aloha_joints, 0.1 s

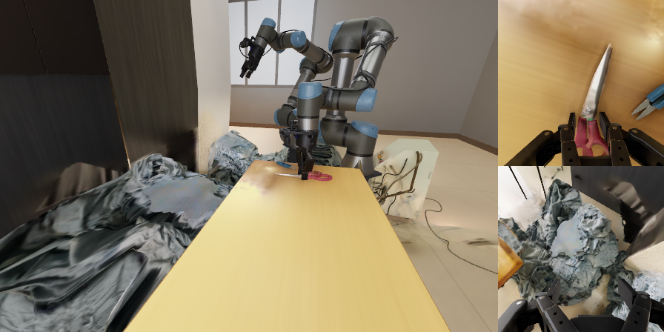R joints -73 -53 -112 -78 82 14, 371 -296 979, 50 -1 -87, 0 -100 1, 88. L joints -59 -86 -132 -53 91 51, 390 314 640, 0 0 -100, -34 -94 0, 40. Camera 874 908 975, -37 -85 -38, -91 40 0
[-1.034, -1.497, -2.302, -0.919, 1.595, 0.882, 0.46, -1.279, -0.930, -1.948, -1.356, 1.435, 0.248, 1.00]

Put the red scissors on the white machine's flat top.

[-1.034, -1.497, -2.302, -0.920, 1.595, 0.882, 0.00, -1.279, -0.930, -1.948, -1.356, 1.435, 0.248, 1.00]
